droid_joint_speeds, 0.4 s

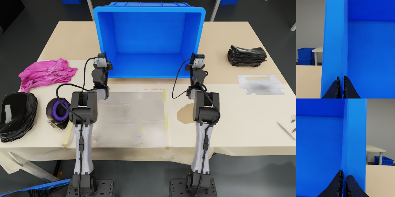R joints -8 147 99 67 -8 3, 675 -299 209, 95 0 33, 0 -100 0, 6. L joints 0 145 97 66 -1 1, 677 224 209, 95 0 30, 0 -100 0, 6. Camera -81 -23 849, 57 -1 -82, -1 -100 1

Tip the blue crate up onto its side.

[0.00, 0.03, 0.09, -0.06, 0.00, 0.00, 1.00, 0.00, 0.03, 0.09, -0.06, 0.00, -0.01, 1.00]
